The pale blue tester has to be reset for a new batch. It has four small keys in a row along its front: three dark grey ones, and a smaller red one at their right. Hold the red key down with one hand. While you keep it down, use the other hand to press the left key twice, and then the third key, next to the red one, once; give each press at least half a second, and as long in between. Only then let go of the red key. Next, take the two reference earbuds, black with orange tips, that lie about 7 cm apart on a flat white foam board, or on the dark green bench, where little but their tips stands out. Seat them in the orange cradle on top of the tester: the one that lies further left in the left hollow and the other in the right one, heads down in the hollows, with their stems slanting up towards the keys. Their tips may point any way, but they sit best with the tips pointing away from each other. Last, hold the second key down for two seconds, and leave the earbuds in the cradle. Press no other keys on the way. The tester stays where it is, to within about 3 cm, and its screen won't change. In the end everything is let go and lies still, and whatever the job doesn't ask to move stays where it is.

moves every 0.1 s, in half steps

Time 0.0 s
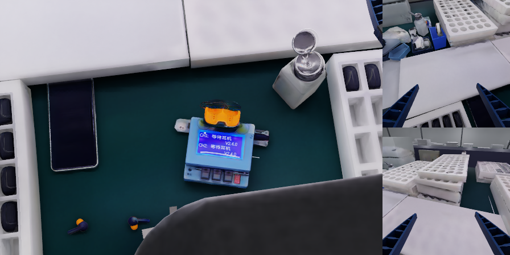C578 R570660340463526589592497540101e578656215 L418662317514557581599499484101e428655211

R489498494494500501460 L514506502496502497460
R475498489487500504460 L526510501491502495460
R447506459477498509460e517492478 L562522486481506489460e474488499
R427520428464496513460e521488462 L591532470474510486460e469486494
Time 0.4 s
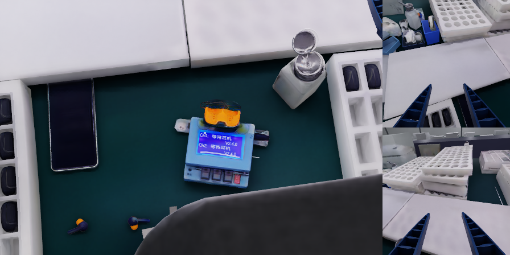C578 R562662334461536585592508539047e579656213 L427666316519564574598490483047e426654212

R421536407458494511460 L605540455469514488460
R423538407458496513461 L607538454468514486461
R424540405456496514477e514488472 L607536456470512484477e451476502
R426542406455496516495e530484474 L603540451470514486495
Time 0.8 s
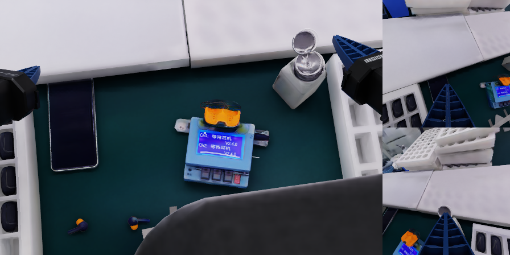C578 R546670315454557568589531534000e580654207 L449674306533576556594474479000e420651213

R428548404456494512500 L604542447468514484500
R428550404456494512500 L604540449468512484500e475482523
R427552408457496517500e512492483 L600542447468512486500e482486526
R431556408457496517500e522488485 L600544447468514484500
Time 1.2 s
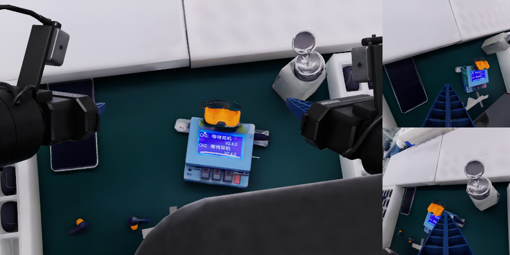C578 R532680295445569546583550524000e581653204 L470682295547582534588458479000e417649217

R436566407456494514500 L600544449468514484500
R437570411454496514500 L602544447468512484500e516504530
R445576424456498514500e512496504 L600546447468512484500e516504530
R454578437460498515500e527496512 L596552448468512484500
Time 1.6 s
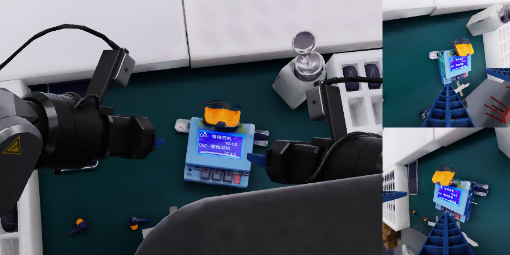C578 R520695278436574522576564507000e582652203 L491692284559580510581443484000e421650223

R479564463473496509500 L589552453470510484500
R492542485483498504500 L580552456472510484500e525504527
R498520498494498501500e536492521 L550542472479506489500e502492529
R498506500e544488518 L520536486488504496500
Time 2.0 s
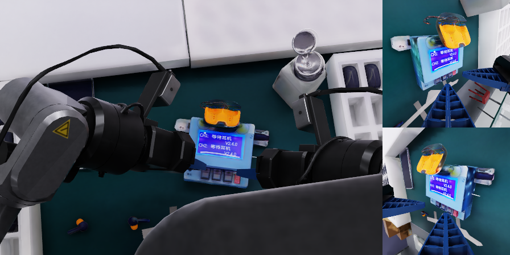C578 R517702275433573513574567501000e587651206 L504701277566575493574434490000e425651227

R502504498 L507518495
L504504497e495496507
Le493494507
hold
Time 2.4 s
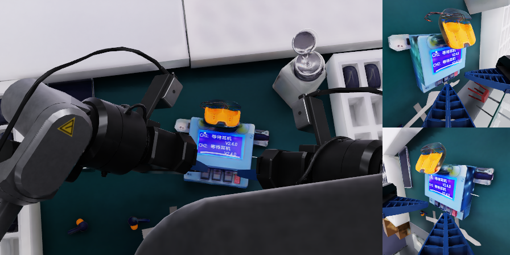C578 R518703275434574513574567501000e589651207 L505703276566574492574433491000e425651228

hold
hold
R499512494 L501504496
R499526490 L499506490
R499528490 L499512492e479486507
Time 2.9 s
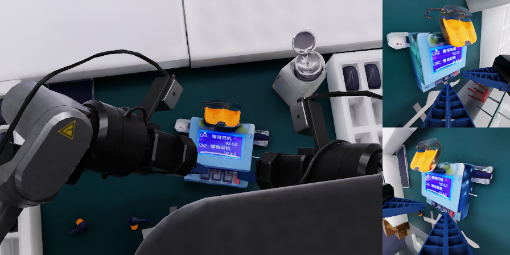C578 R517706274434574513574567501000e589650206 L505703276567574492574433491000e425651228

R499522496e510496501 L499514496e476482515
R498516498e514496504 L496516499
R502514498 L498514500
R500508500 L500512500
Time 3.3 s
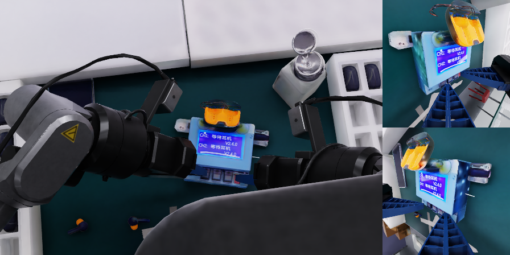C578 R517709274433573513574567501000e590650207 L505706275566574492574433491000e422649230

L502512498e491490511
L500512498e488488513
L496512499
L498512500
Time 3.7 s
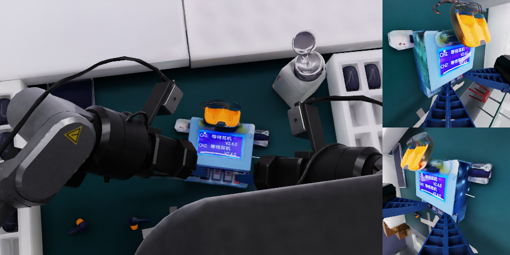C578 R517709274433573513574567501000e590650207 L505708275566574492574433491000e421648231

L500512500
L500508500
L500504500
hold
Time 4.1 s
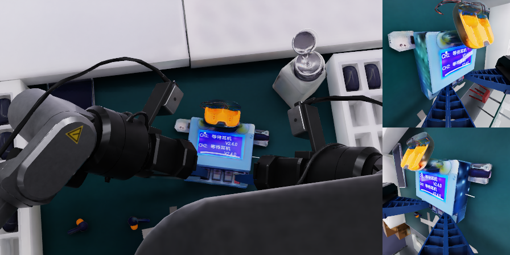C578 R517709274433573513574567501000e590650207 L505709275567574492574433490000e421648231

L498504498
L498504498
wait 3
L498494500
L498486500
L500486500
Re510496503 L500492502e493492509
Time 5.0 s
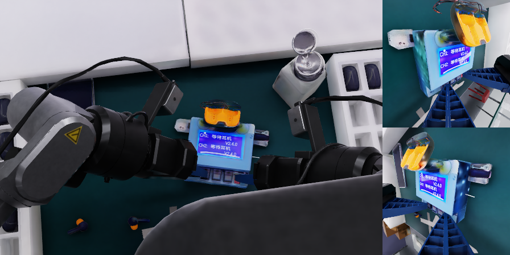C578 R517709274433573513574567501000e590650207 L505708275566574492574433491000e420648231

Re510496503 L500496502e493494507
R502502498
L502500500
L502502500
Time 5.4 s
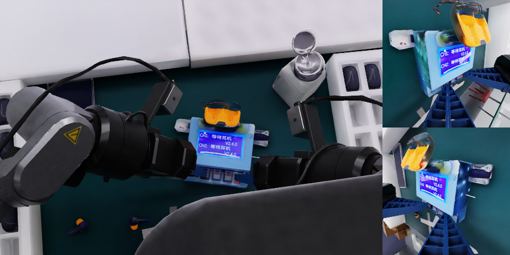C578 R517709274433573513574567502000e591650207 L505708275566574492574433491000e420647231

L502508500
L500512500
L500508498
hold
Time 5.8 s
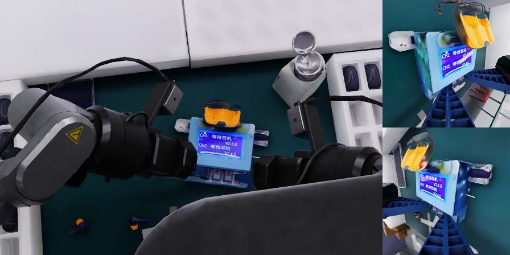C578 R517709274433573513574567501000e591650207 L505709275566574492574433490000e420647231

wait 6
L498492500
L498482500
L520482499
L540484499
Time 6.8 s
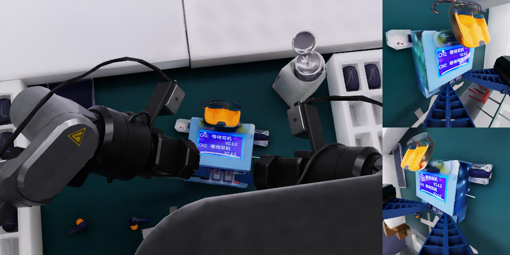C578 R517709274433573513574567501000e591650207 L507708275566575492574434492000e421647232

L551490495
L549498496
L531504498
L510506501
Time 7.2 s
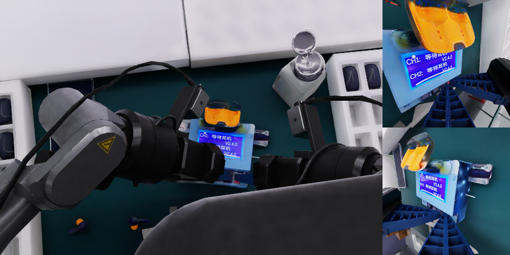C578 R517709274433573513574567501000e591650207 L515708274566574491574433491000e425649233

L499508504
L502508502
L502504502
L500502500
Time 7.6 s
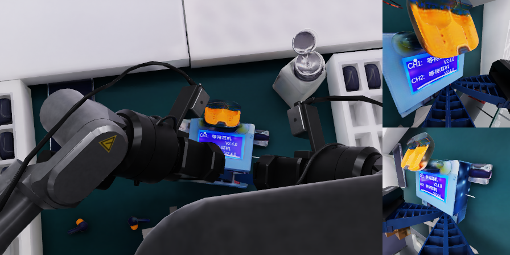C578 R517709274433573513574567501000e591650207 L515709274567574492574433491000e425649233

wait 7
L496492499
L494480501
L477462505
L462450509
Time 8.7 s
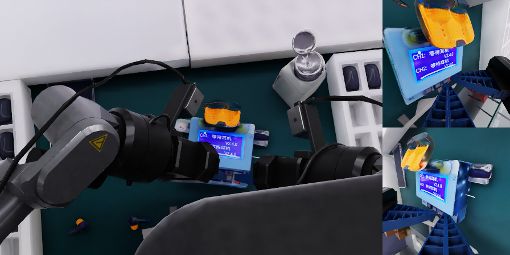C578 R517709274433573513574567501000e592650208 L511705274566575491574433491000e422648233

R502488498 L451450502512512504500
R502474498 L451452490521526507500
R519442507498492502500 L428462478529536510520
R538418515494482501500 L403476469537542513520e417438483
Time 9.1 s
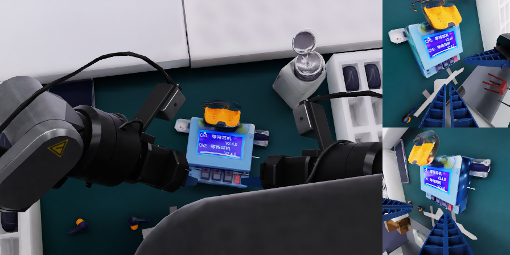C578 R520702272433574506575567501000e596648211 L497698271559580491574442465012e411640231

R569410531494476499500e591454593 L390492463537544513513e414430466
R586408536494474501500e600432600 L391500457536546515500
R576438532496482497500 L395506458534544515500
R547462526498490498500 L396508460535544513500
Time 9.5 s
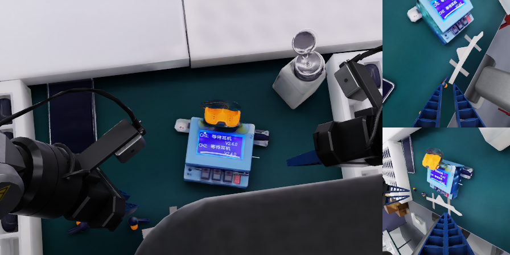C578 R535688277434575492574566508000e611638226 L474699263548588496560464428019e396626222

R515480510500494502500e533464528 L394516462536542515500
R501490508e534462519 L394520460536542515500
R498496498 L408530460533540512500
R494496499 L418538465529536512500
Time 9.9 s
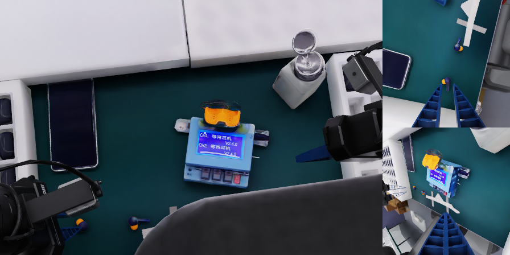C578 R537687278434575491574566510000e615633229 L453705256539592507536492407019e388613208

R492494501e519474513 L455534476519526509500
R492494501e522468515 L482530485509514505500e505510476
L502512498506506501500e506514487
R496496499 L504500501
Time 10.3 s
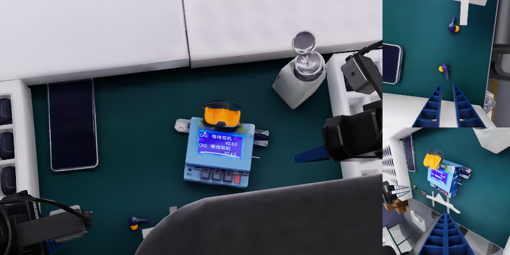C578 R537686278434575490574567510000e617630231 L448710253536593510527500404019e388611204

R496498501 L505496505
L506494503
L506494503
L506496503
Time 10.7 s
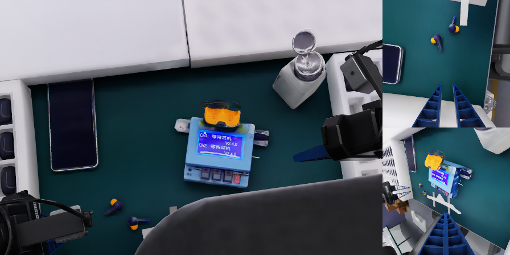C578 R536686278434574491574567510000e618629231 L448710253536593510527500404019e388611204

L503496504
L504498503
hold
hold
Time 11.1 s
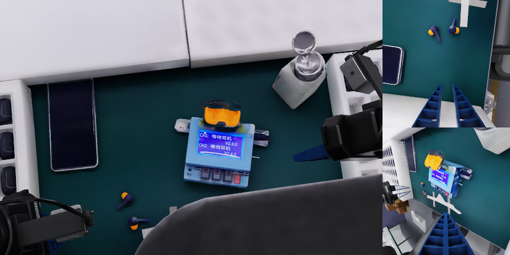C578 R536686278434574491574567510000e618629231 L449710253536593510527500404019e389613204

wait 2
L542492522497482492500
L581486543496464483500
L594496549498462482500
L587512542496462483500
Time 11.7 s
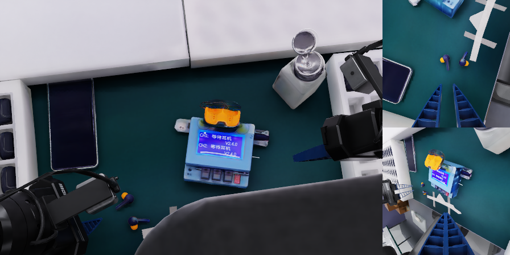C578 R536686278434574491574567510000e618629231 L464709261542589518550494413019e393623204

L549512523497480490500
L514506504
L496504499
L496502497
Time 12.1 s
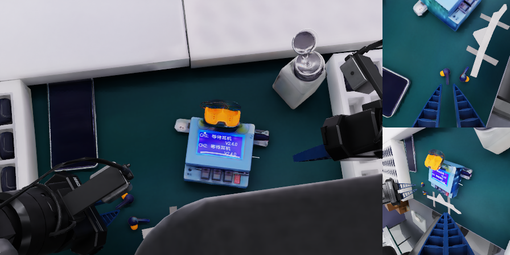C578 R536686278434574491574567510000e618629231 L468710263544588520554492416019e396629204

L496502497
L496502497
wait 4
L506514503
L512526504
L515526506
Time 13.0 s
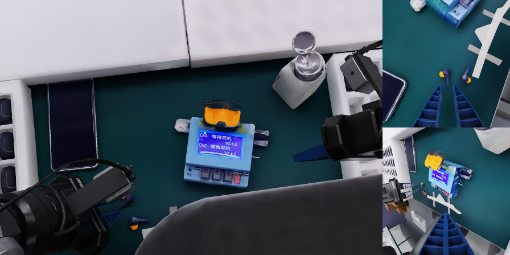C578 R536686278434574491573567510000e618629231 L469713263544588519554491416019e397631205

L515522508
L509514507
L505508505
L504502503500498500481
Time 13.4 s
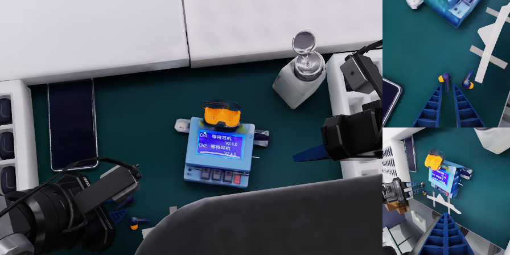C578 R536686278434574491573567510000e618629231 L470716264544588519554491416013e399633205

L504500503500498500481
L502498502502500500493
hold
hold
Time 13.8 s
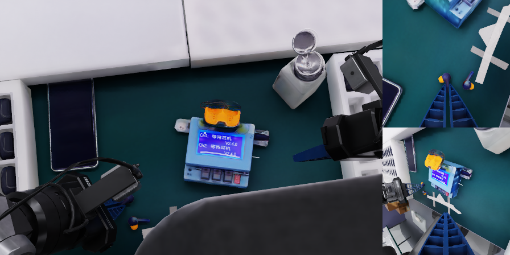C578 R536686278434574491573567510000e618629231 L471716264544588520554492416004e399634205

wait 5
L500484500
L500468500
L513452512491488505496
L523444523482478512496
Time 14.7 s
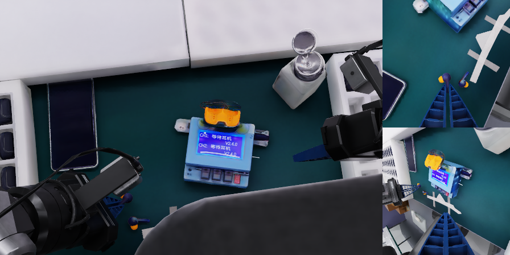C578 R536686278434574491573567510000e618629231 L472710264539590517561489421004e401634210

L555432554482470514496
L573432570478462517496
L591434578476462517496
L590446580475464519496e563402740
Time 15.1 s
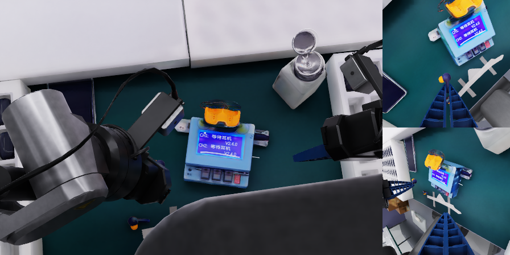C578 R536686278434574491573567510000e618629231 L487697276525597507582483446004e416638239

L579456589475464525496e591380714
L584458594475462525496
L582476583477464521496
L575492572477466519496
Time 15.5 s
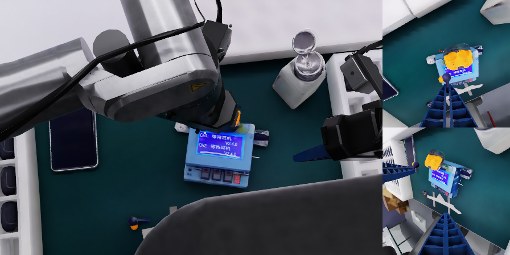C578 R536686278434574491573567510000e618629231 L504691292510599492596488474004e438621270

L544510546484476514496e598458537
L521520525491486509496
L503518510495494505496
L502504502
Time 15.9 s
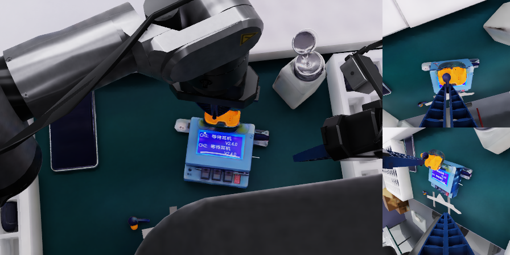C578 R536686278434574491573567510000e618629231 L509694297506599486598492484004e451616274

hold
hold
L500508502501500506496
L502516502502502512496
L502518500503502510496
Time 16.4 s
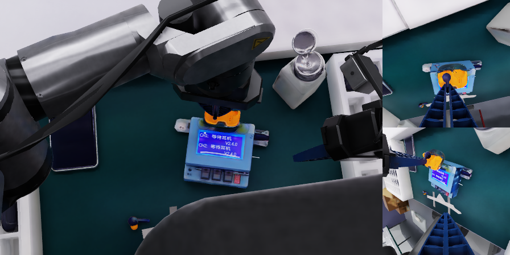C578 R536686278434574491573567510000e618629231 L509696297501599487598497483004e454616274

L500518502e511480508
L498514502e503472510
L491506507
L496502503500500500514
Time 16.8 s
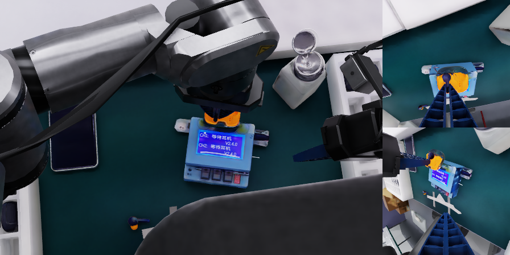C578 R536686278434574491573567510000e618629231 L509698297500599488598498482006e455613275

L498500502500500500507
Le501480506
Le501480506
L495500505
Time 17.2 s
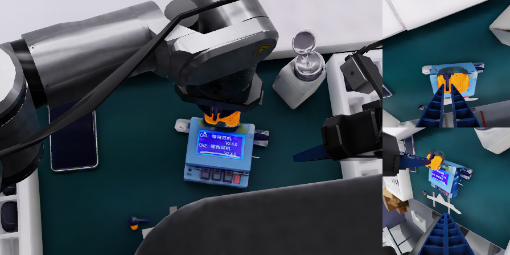C578 R536686278434574491573567510000e618629231 L509698297500599488598498482011e455611276

hold
hold
hold
hold
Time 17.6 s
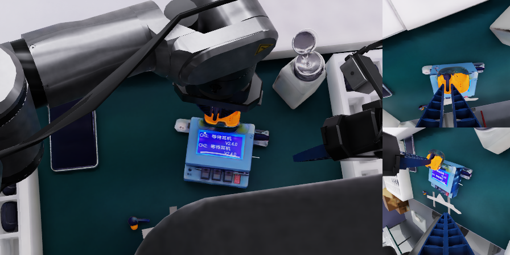C578 R536686278434574491573567510000e618629231 L509698297500599488598498482011e455611276

hold
hold
hold
L500494500
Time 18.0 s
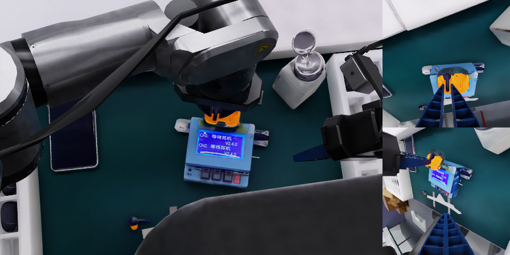C578 R536686278434574491573567510000e618629231 L509698297500599488598498482011e455610276

L500488500
L500474500
L502464500e496456512
L493464495505512493500e462448511
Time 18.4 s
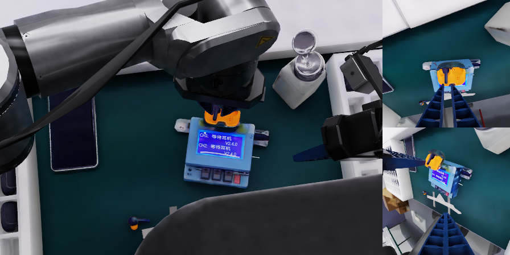C578 R536686278434574491573567510000e618629231 L509693297501599488598496481011e452606277

L477470491514524486500
L460488470517534478519
L449500455520540472520
L442510448518542472511
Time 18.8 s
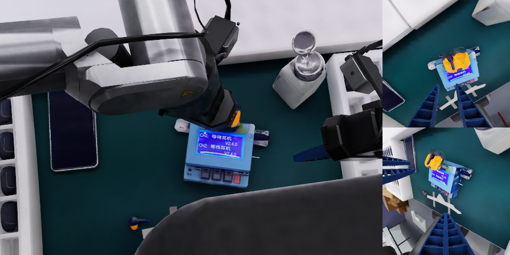C578 R536686278434574491573567510000e618629231 L501690292517599500588485455030e431601274

L444516448518544472500
L446520449520542472500
L447522447518540472500
L447524445518540472500
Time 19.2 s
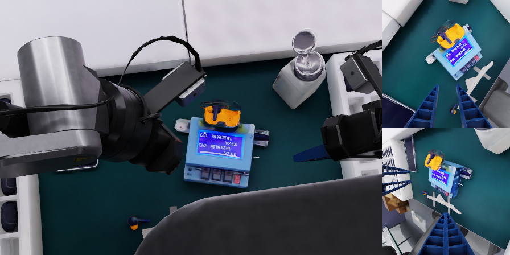C578 R536686278434574491573567510000e618629231 L491694283539592506564478426030e408602260

L447526447518540472500
L449528445518540472500
L456526452513534476500
L468520468508520485500
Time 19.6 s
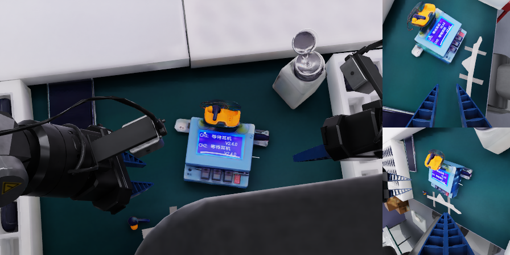C578 R536686278434574491573567510000e618629231 L482698274557582503536479409030e396602246

L473518476508516487500e477518457
L477516477508518487500e481522457
L473520474506518485500
L479516479508518485500
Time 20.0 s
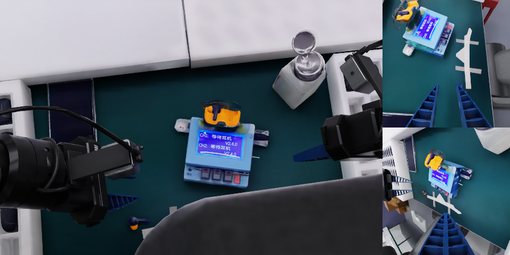C578 R536686278434574491573567510000e618629231 L477701269565576500519483403030e393606238

L473522472508520483500
L479518477508516487500
L474524468511522481500
L479530459518534474500
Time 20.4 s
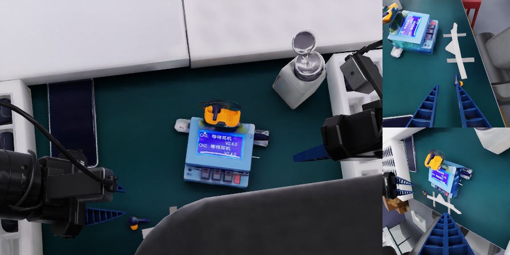C578 R536686278434574491573567510000e618629231 L472706263574567493498492400030e392613231

L478542455516534474500
L496532471508522483500
L508518489503512490500
L508506497503506494500
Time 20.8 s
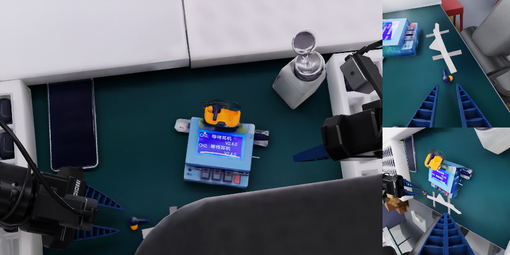C578 R536686278434574491573567510000e618629231 L471711258579559485482500402030e395622228

L504502501
hold
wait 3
L513508496498498498500
L523518493
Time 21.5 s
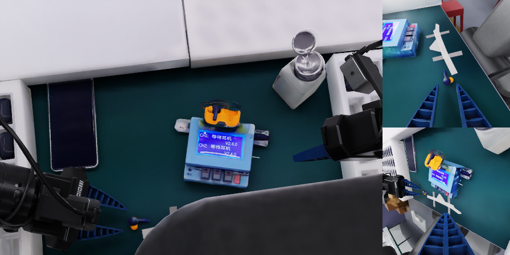C578 R536686278434574491573567510000e618629231 L473712258580558486482500402030e395623228

L527520493
L523518493
L513512496
L504506497
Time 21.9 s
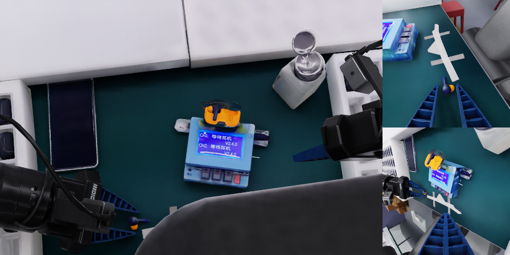C578 R536686278434574491573567510000e618629231 L477715257580558486483500402030e397626228

L500502498500498502483
L500502498500498500483
L501500496500500500491
hold
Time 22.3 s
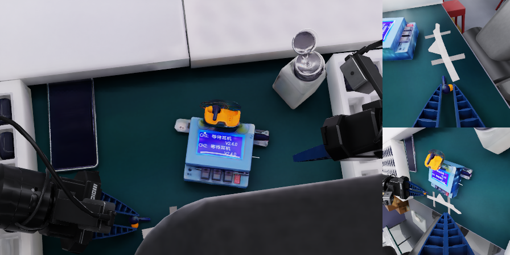C578 R536686278434574491573567510000e618629231 L477715257580558487484500401018e397626228

hold
hold
L500500498500500500506
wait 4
L500484500
L500468500
